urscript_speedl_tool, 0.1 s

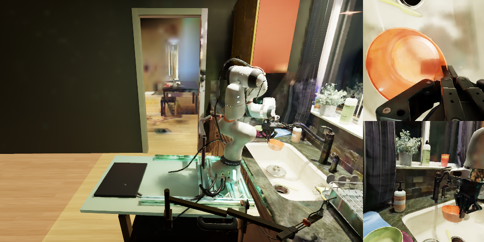R 666 697 1389, 13 99 -3, -96 13 24, 3. Camera 781, 0 36 93, 100 0 0

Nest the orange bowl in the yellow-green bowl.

speedl(in_tool([-0.275, -0.008, -0.087, 0.09, -0.19, -0.94]), a=5)
rq_move(254)
